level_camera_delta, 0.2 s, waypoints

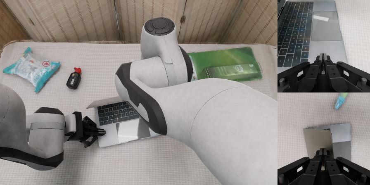R 36 691 335, 0 100 -1, 9 0 -100, 1. L -181 853 216, 69 71 13, 19 -1 -98, 1. Camera 886, -2 91 42, 100 3 0

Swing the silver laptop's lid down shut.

R503515477500500501499 L500500500499500500499
